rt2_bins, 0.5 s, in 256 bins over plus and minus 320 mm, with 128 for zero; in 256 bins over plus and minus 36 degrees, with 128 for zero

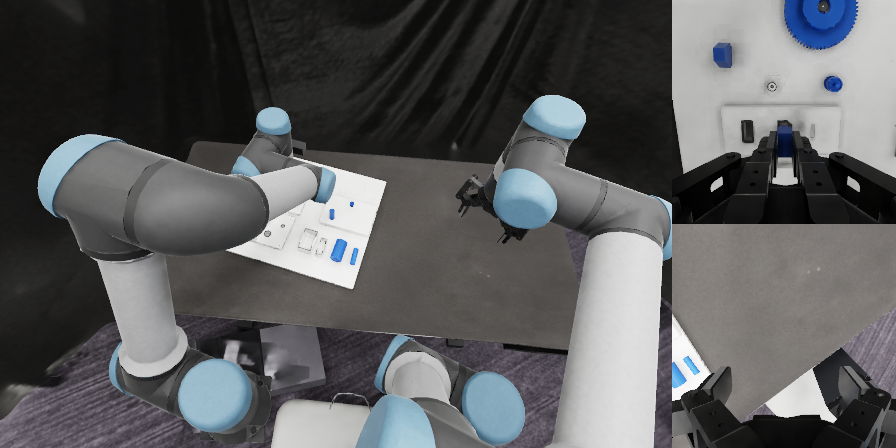R 330 -253 307, -2 1 -100, -66 -75 1, 85. L 561 204 59, 0 0 -100, -27 -96 0, 11. Camera -87 49 963, 52 0 -85, 4 -100 3

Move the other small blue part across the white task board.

0 128 128 128 128 128 128 0 128 128 127 128 128 128 254
